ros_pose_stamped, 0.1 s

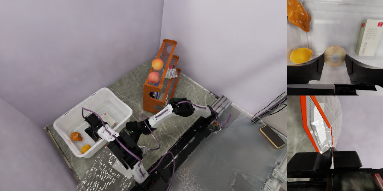R 210 312 71, -38 88 -28, -10 26 96, 2. L 418 331 49, 52 7 -85, 11 -99 -1, 69. Camera -76 389 1049, 43 -39 -81, -68 -74 0
right_pose: {position: {x: 0.2096, y: 0.3125, z: 0.0711}, orientation: {x: 0.156, y: -0.785, z: -0.586, w: 0.124}}
right_gripper: {position: 0.0016}
left_pose: {position: {x: 0.4182, y: 0.3309, z: 0.0490}, orientation: {x: -0.960, y: -0.053, z: -0.273, w: 0.022}}
left_gripper: {position: 0.0686}

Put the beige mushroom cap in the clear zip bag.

right_pose: {position: {x: 0.2096, y: 0.3124, z: 0.0710}, orientation: {x: 0.156, y: -0.786, z: -0.586, w: 0.125}}
right_gripper: {position: 0.0000}
left_pose: {position: {x: 0.4180, y: 0.3308, z: 0.1077}, orientation: {x: -0.955, y: -0.058, z: -0.290, w: 0.020}}
left_gripper: {position: 0.0556}
